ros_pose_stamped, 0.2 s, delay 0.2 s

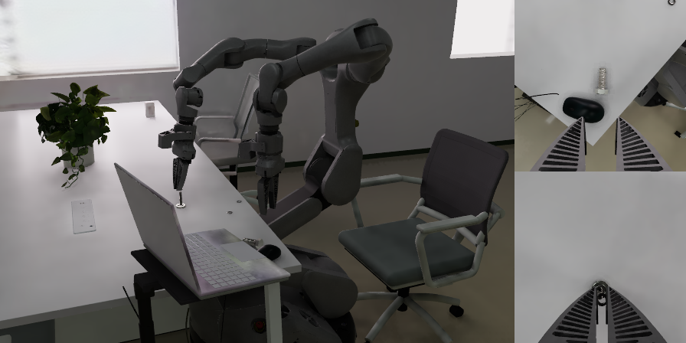R 602 -95 83, 17 4 -98, 25 -97 0, 13. L 414 343 152, 0 0 -100, -77 -64 0, 46. Camera 964 1745 817, -32 -88 -34, -94 34 0
right_pose: {position: {x: 0.6019, y: -0.0947, z: 0.0833}, orientation: {x: -0.988, y: -0.126, z: -0.090, w: 0.011}}
right_gripper: {position: 0.0130}
left_pose: {position: {x: 0.4138, y: 0.3433, z: 0.1518}, orientation: {x: 0.906, y: -0.423, z: 0.001, w: 0.002}}
left_gripper: {position: 0.0457}

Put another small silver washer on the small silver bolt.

right_pose: {position: {x: 0.6028, y: -0.0912, z: 0.0798}, orientation: {x: -0.988, y: -0.128, z: -0.088, w: 0.012}}
right_gripper: {position: 0.0107}
left_pose: {position: {x: 0.4137, y: 0.3433, z: 0.1517}, orientation: {x: 0.906, y: -0.423, z: 0.001, w: 0.002}}
left_gripper: {position: 0.0466}
